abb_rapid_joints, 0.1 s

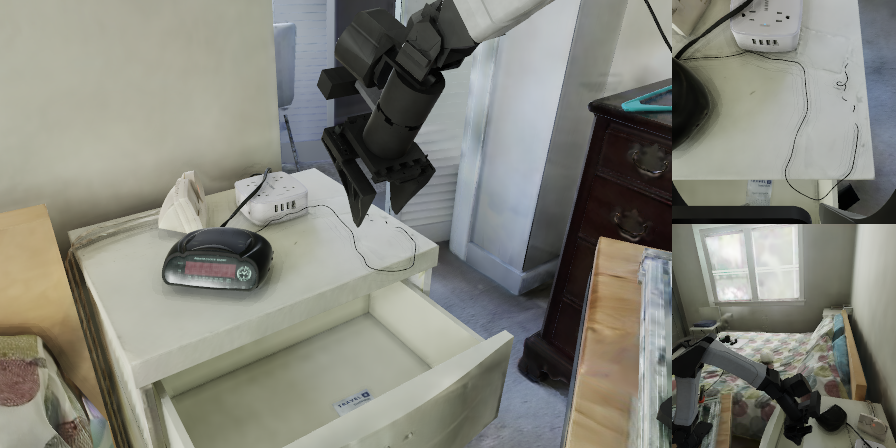R joints 17 107 71 -24 9 15, 401 107 290, 51 0 -86, 0 -100 0, 60. Camera -84 498 617, 73 -49 -49, -56 -83 0
MoveAbsJ [17.0,107.5,71.1,-24.2,8.7,14.8], vmax, fine, tool0;
g_MoveTo 59.8;

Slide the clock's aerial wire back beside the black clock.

MoveAbsJ [15.2,108.7,71.4,-23.3,8.2,14.0], vmax, fine, tool0;
g_MoveTo 48.5;
